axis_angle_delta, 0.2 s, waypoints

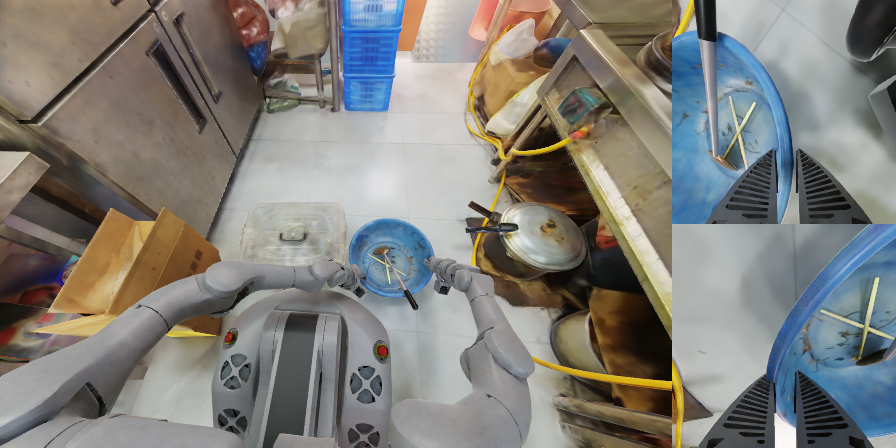R 534 -493 145, 49 3 -87, 11 99 9, 25. L 428 -184 146, 20 -33 -92, -65 66 -37, 25. Camera 125 -138 1208, 48 7 -87, 7 -100 -4

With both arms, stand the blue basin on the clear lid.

right position: 0.0 -0.6 3.8; rotation: 0.89 -0.11 0.44 0.3; gripper: 1.5
left position: 0.0 -0.7 4.1; rotation: -0.32 0.71 -0.63 0.2; gripper: 0.0
